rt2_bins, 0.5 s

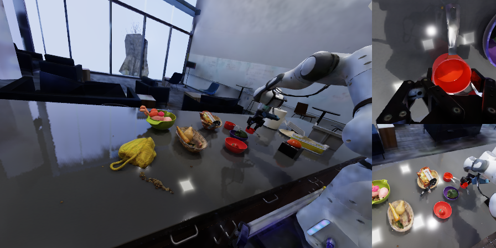R 610 -380 76, 7 8 -99, 22 97 9, 63. Camera -10 592 425, 79 -47 -40, -41 -88 22

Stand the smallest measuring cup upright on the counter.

0 128 128 107 129 128 128 183
